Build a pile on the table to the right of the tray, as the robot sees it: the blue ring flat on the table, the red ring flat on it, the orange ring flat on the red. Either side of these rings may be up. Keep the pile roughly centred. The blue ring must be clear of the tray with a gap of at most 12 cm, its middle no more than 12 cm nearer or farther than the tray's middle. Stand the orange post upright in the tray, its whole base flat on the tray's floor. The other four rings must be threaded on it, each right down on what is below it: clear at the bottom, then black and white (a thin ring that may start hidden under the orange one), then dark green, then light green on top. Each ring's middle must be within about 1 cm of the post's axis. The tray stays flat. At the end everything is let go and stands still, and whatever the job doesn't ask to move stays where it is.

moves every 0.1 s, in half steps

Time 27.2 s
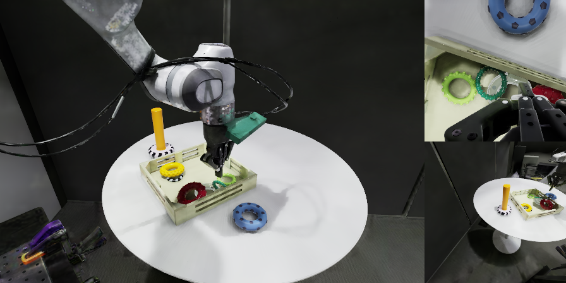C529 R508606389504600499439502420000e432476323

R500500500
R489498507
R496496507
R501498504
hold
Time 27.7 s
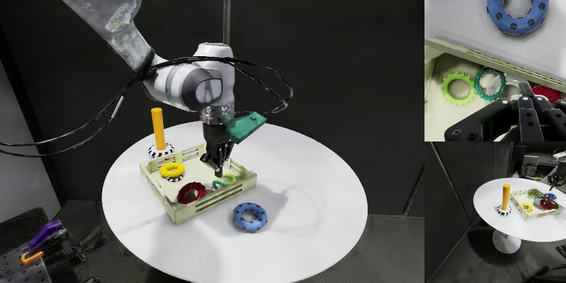C529 R508606388504600498439501421000e432476323

hold
hold
R494502504503498497540
R487504506506498496540
R470506509512498489540
R456506510516498484538
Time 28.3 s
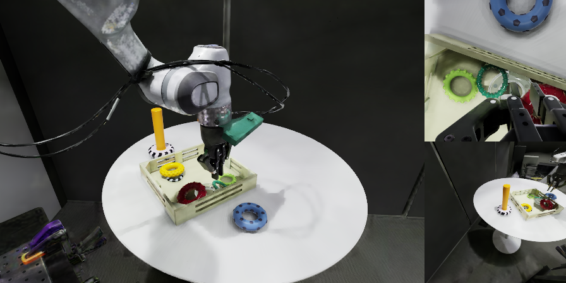C529 R507607390507600502440506420024e431475323

R440506509520498479529
R432502508521496476521
R442498501515498480512
R448496499514498484500
R458494498514498484500
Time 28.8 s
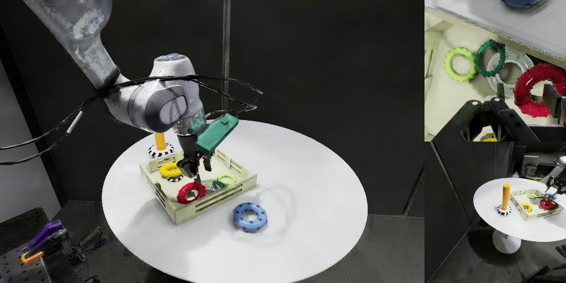C529 R497609392518597513443521421050e425471322

R466496501513498486500
R475498500508500488500
R478498501508500490500
R484496503507500492500
R484496505507500492500
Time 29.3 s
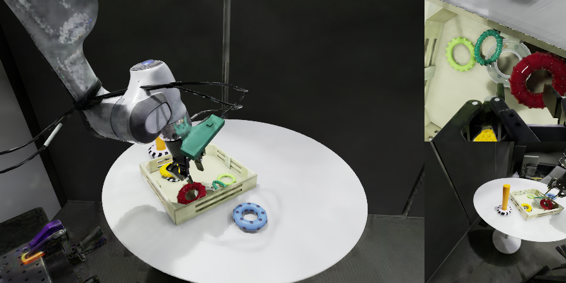C529 R491609392526595520445531422050e421469324

R484498503507500492500
R489496502504500493500
R488498504504500493500
R490496505506500494500
R494496504504500495500
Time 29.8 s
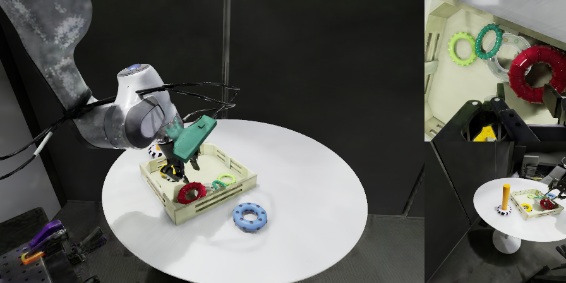C529 R488609393529593523447536424050e419469326

R497498501
R502496501
R504496501
R504496501
R504498499
